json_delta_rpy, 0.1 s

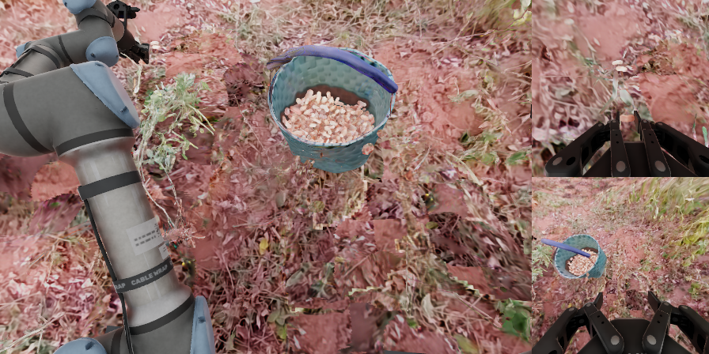R 373 -360 485, 51 2 -86, 2 -100 -1, 88. L 900 524 84, 37 -5 -93, -5 -100 4, 31. Camera 75 6 813, 47 6 -88, 8 -100 -3

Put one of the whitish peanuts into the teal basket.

{"left": {"position": {"x": 2.8, "y": -28.7, "z": 16.9}, "rotation": {"roll": 0.2, "pitch": 0.4, "yaw": -2.6}, "grip": 0.34}}
